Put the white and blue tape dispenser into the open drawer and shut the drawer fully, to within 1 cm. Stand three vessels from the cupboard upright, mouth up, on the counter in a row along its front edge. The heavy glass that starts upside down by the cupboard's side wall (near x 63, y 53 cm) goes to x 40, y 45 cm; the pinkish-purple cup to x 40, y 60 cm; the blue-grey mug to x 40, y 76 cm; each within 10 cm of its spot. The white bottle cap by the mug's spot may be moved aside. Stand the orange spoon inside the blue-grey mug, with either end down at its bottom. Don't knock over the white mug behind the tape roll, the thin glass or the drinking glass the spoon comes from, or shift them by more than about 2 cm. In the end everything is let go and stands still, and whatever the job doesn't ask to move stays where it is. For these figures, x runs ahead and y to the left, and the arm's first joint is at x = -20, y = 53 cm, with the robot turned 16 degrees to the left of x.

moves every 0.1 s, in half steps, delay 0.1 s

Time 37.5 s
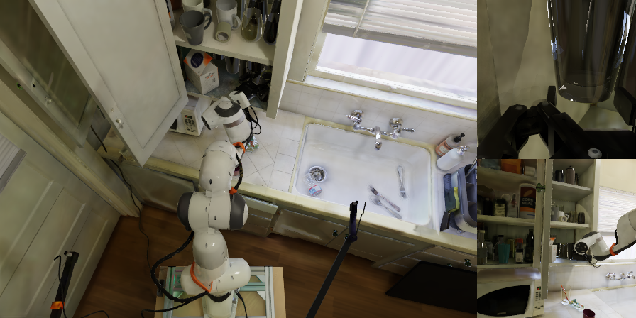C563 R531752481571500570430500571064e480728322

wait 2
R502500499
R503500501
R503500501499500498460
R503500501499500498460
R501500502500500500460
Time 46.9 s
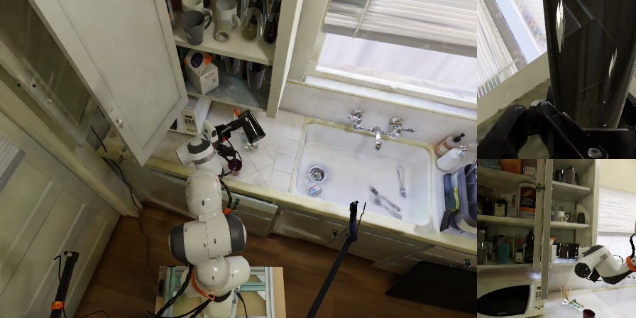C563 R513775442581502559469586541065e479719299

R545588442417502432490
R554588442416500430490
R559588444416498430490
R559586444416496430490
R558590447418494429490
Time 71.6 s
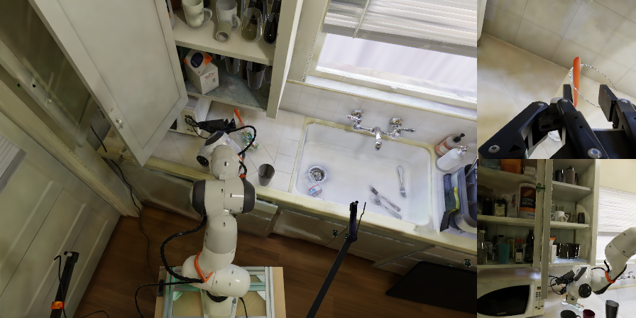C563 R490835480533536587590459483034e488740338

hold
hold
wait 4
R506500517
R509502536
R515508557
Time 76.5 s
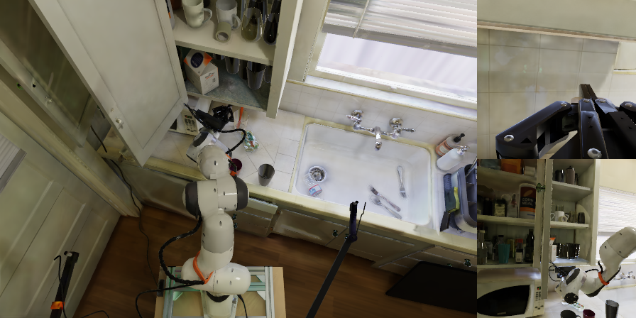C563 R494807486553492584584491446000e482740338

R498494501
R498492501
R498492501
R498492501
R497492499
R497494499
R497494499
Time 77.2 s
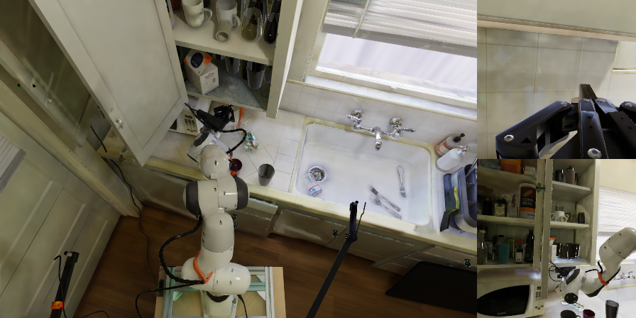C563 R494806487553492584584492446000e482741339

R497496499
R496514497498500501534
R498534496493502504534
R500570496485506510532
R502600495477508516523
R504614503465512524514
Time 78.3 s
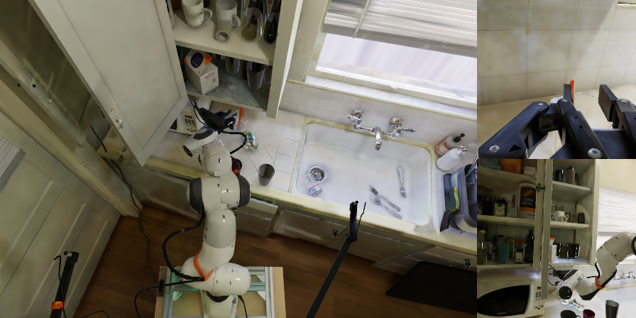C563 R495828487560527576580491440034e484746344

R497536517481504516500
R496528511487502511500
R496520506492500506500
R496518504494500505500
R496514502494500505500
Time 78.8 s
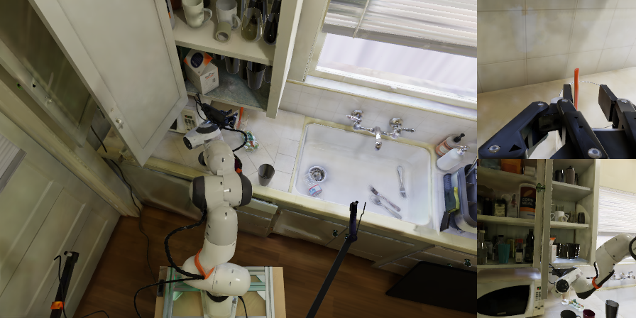C563 R495831489560533573579491439034e486748346

R496512502494500505500
R496510502496500504500
R498506501
R500504500
hold
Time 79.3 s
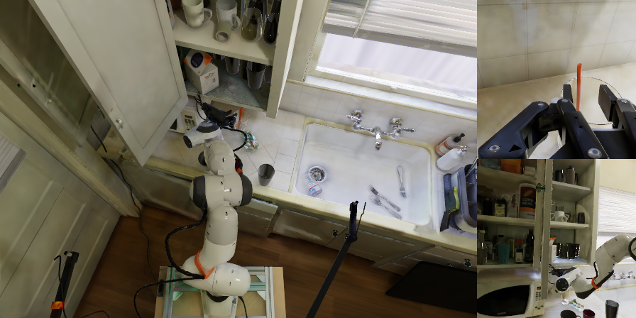C563 R494833490559536572579492439034e486749346

hold
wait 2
R510506511499502498500
R522510522
R537516538496502497500
R546522548
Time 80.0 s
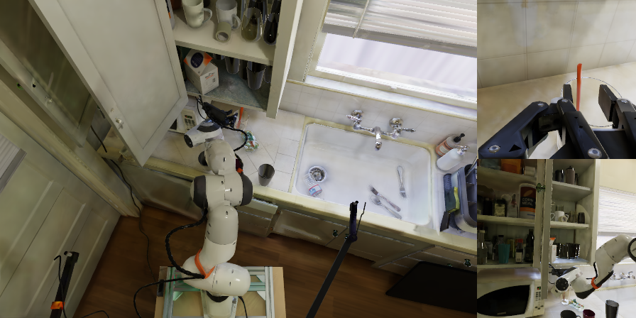C563 R496833491559537571579491439034e487750347

R545522551
R541520551499502498500
R535518548
R530516547
R525512541
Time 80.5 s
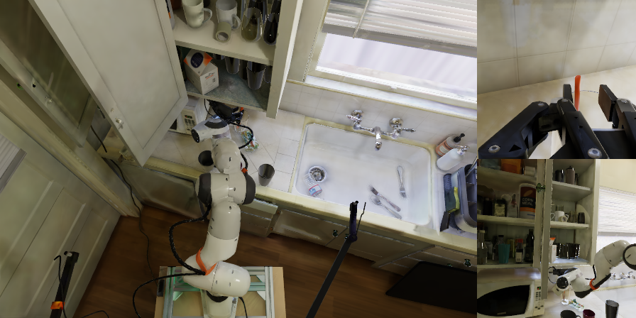C563 R504837498560538570578490438034e489758352

R521510539
R513506527
R506502517
R500500509
R498498505
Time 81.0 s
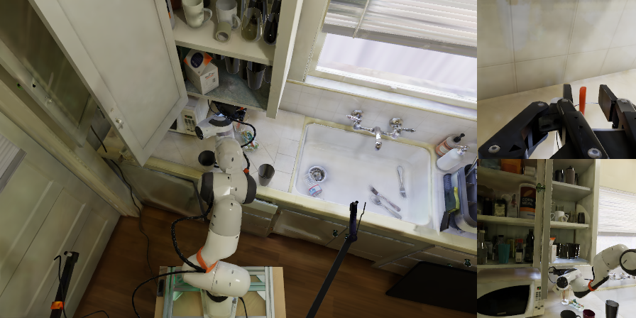C563 R507839503561538570578490438034e490763355

R497498504
R497498504
hold
hold
R498500501499500498466
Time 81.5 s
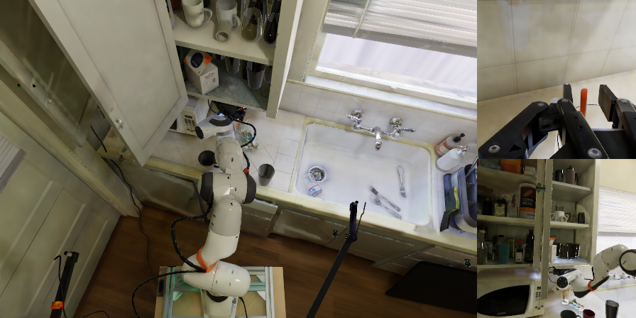C563 R507838503561538570578490438034e490763355

R498500501499500498466
R501500502500500500469
R503500501500500500478
R503500501500500500488
R502502499500500500493
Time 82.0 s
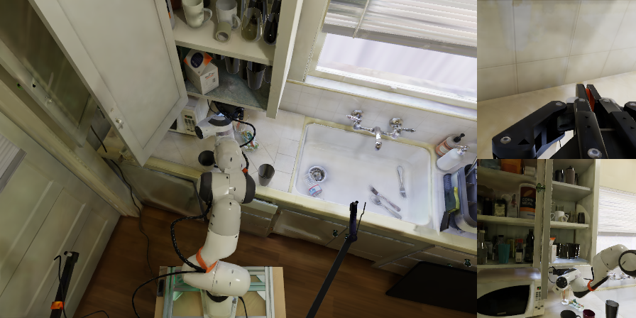C563 R507838504561537570578489438007e489763355

R500500500500500500493
R500500500500500500493
R496486487511500495493
R492472475524500490493
R486454458537500484493
R484438441546502480493
R481422429548502476493
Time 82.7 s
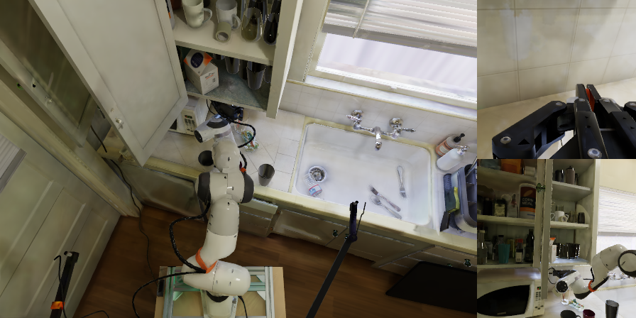C563 R506837502562526574577492437007e487762354

R481412425548500476493
R479398426545498478493
R479390426541496480493
R479380430537496480493
R476374434532496480493
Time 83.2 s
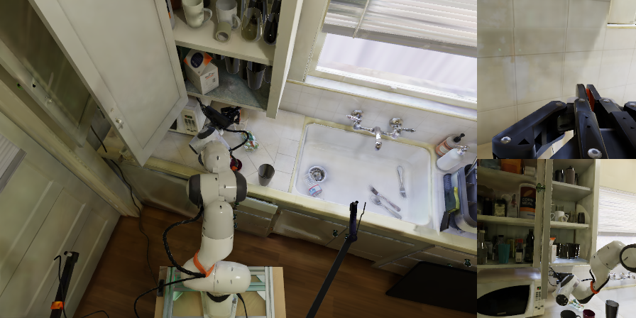C563 R503823494566499576576497434007e481754350

R472374436530494480493
R471374436529494481493
R456402415524494486493
R439428394519494488493
R421454372513492494493
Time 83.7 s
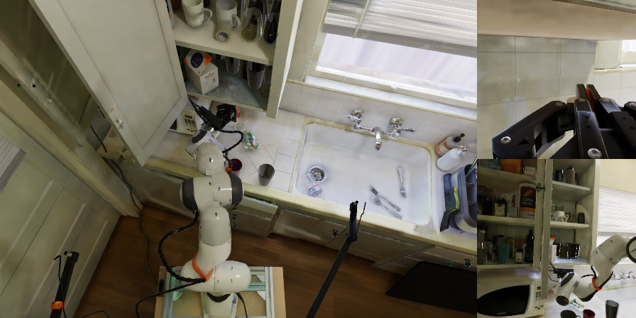C563 R497806486565484574575498434007e477745343

R414470358507492496493
R411480343496494506493
R411482334489494514493
R411480330479492521493
R414482331470490526493
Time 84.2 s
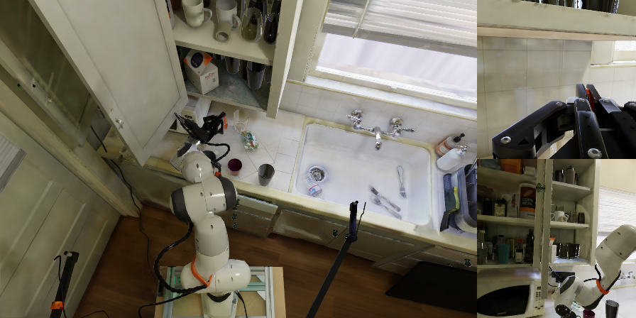C563 R480807466564492577577499436007e472734330

R417488333465488529493
R423490335462488528493
R443520363472490520493
R465550390479492512493
R489584425489496505493
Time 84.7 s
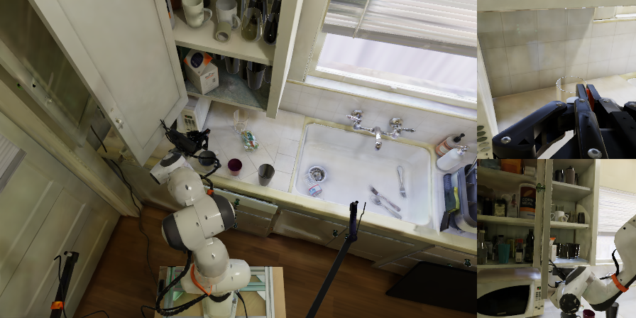C563 R464809445558519579580500441007e471724312

R503608452
R505610471
R503604483
R500582491509498496493
R497566495511498495493
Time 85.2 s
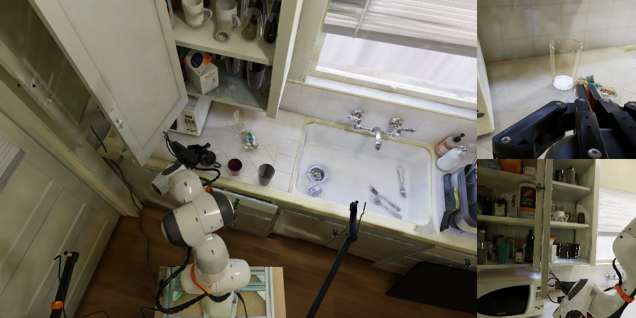C563 R465831437558527577580498440007e470726316

R495546498512496496493
R492532502512496496493
R493512504512496496494
R493498504510496497493
R492492502510496497494
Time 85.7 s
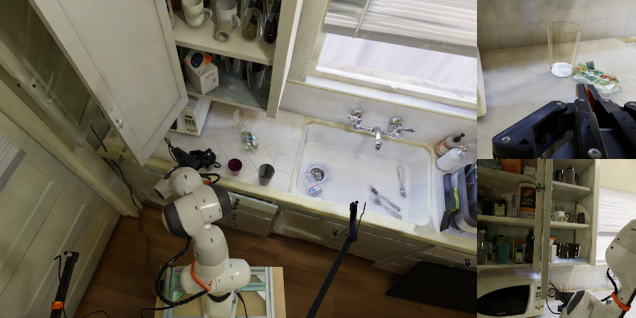C563 R465839437558526577580497440007e469729323

R494492501510496497494
R493492499510496497494
R495492498510496497494
R496492497508496498494
R498494496506496499494
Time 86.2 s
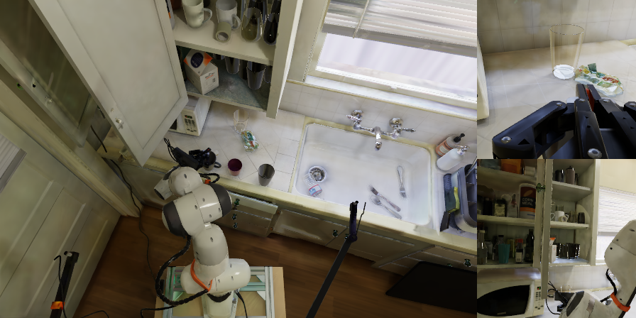C563 R464839438558524578581499441007e469730324

R499494494
R501494493
R504496494
R504496496
R505496497
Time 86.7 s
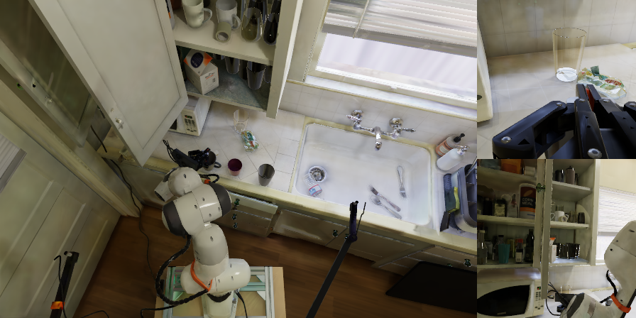C563 R463838437557522579581500442007e468730324

R505496497
R505496497
R504496498
R500496500
hold
hold
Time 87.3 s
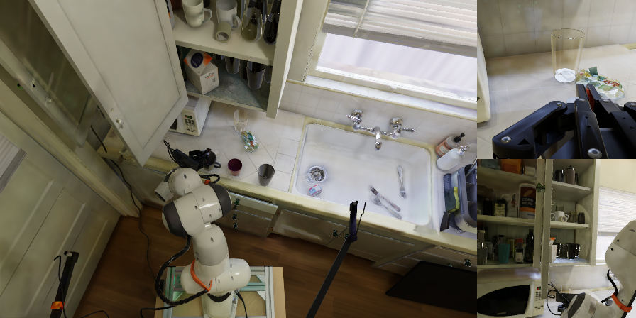C563 R464838437557522579581500442007e469730323

hold
hold
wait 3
R500502500498500501540
R500502500498500501540
R500500500499500498540
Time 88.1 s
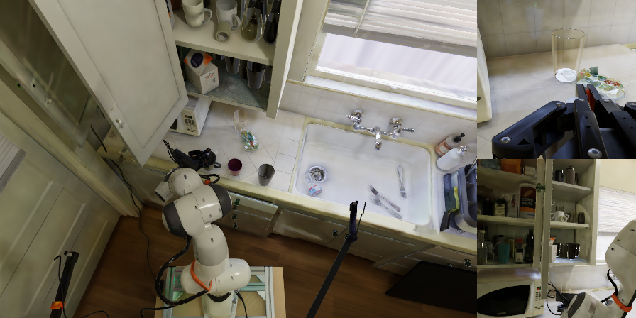C563 R464838437557522579581500442016e469730323

R500500500499502498533
R492490488499502498540
R482480478499502498540
R473466460499502498540
R468454444499502498536
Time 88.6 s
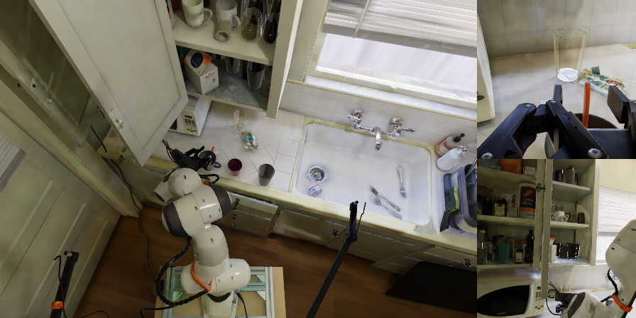C563 R462837436556523580582500443061e469728321

R471442427499504498527
R475434419499504498518
R483432417499504498510
R490434418
R498448432
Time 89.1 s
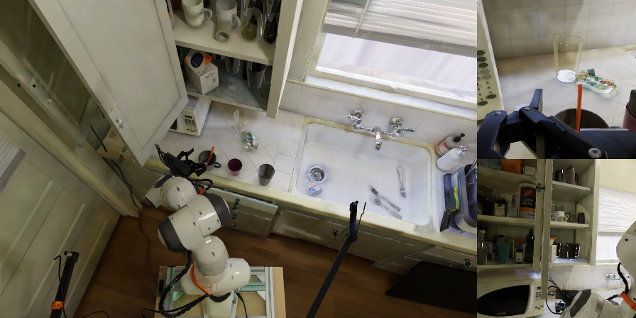C563 R456828426556523580582500443088e468724311

R502462445
R505478464
R505490478
R502498486
R499502489
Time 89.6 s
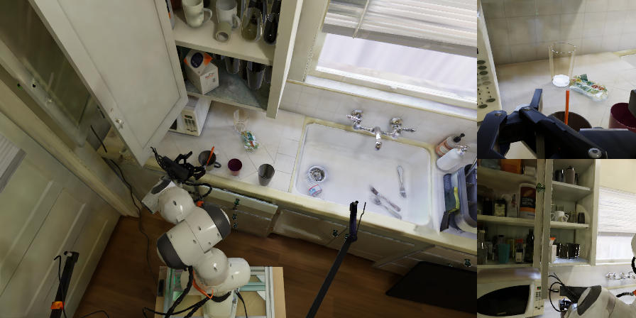C563 R456821419556522580582500443088e469720300

R498502492
R498500496
hold
hold
R504498503
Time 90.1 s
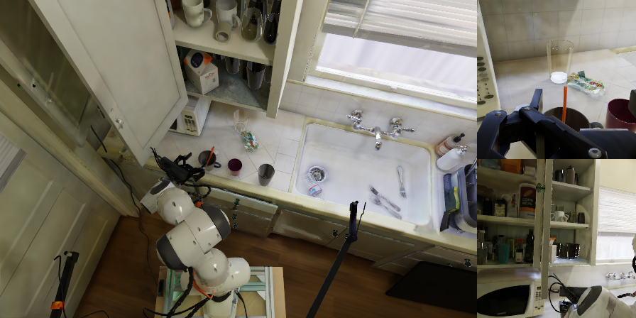C563 R455822418557523579581499442088e469720300

hold
hold
hold
hold
hold
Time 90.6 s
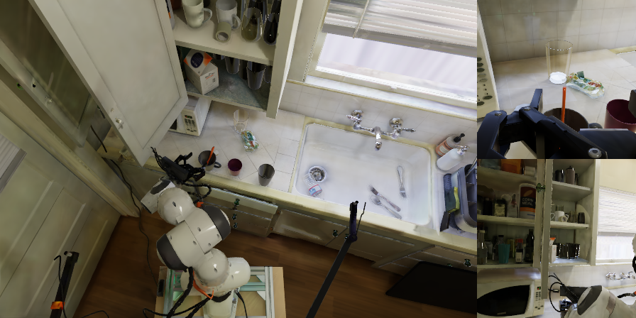C563 R456822418557523579581499442088e469720300

hold
hold
hold
hold
hold
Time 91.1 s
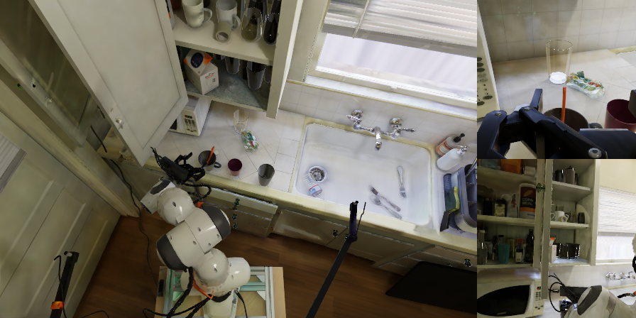C563 R456822418557523579581499442088e469720300

hold
hold
hold
hold
hold
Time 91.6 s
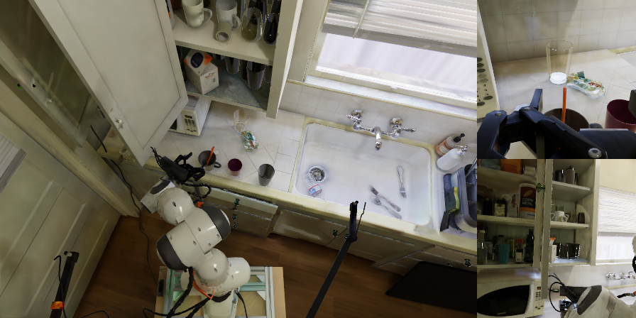C563 R456821418557523579581499442088e469720300

done
